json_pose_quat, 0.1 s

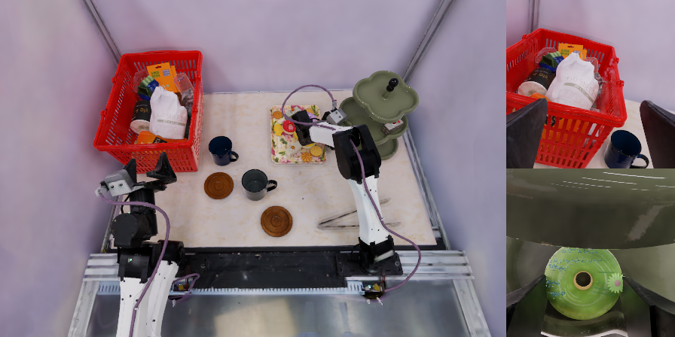R 499 -289 40, 40 -89 -20, -91 -41 0, 64. L 206 323 345, 94 15 31, 7 -97 25, 86. Camera -170 27 954, 49 3 -87, 0 -100 -4
{"right": {"position": [0.499, -0.289, 0.040], "rotation": [0.344, 0.651, -0.418, 0.531], "gripper": 0.064}, "left": {"position": [0.206, 0.323, 0.345], "rotation": [0.041, 0.573, 0.123, 0.809], "gripper": 0.086}}

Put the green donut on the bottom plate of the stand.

{"right": {"position": [0.498, -0.289, 0.037], "rotation": [0.346, 0.653, -0.417, 0.530], "gripper": 0.053}}
